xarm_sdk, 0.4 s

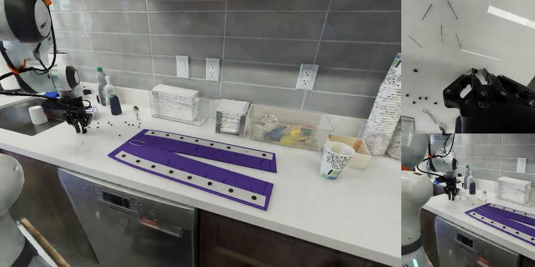R 439 469 15, -1 1 -100, -44 90 1, 29. Camera 28 -467 481, 74 47 -49, 55 -84 1
arm.set_servo_cartesian([439.2, 468.5, 15.0, 179.4, -0.1, -153.7])
arm.set_gripper_position(281)

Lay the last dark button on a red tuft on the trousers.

arm.set_servo_cartesian([441.3, 462.7, 21.5, 180.0, -0.2, -153.9])
arm.set_gripper_position(277)
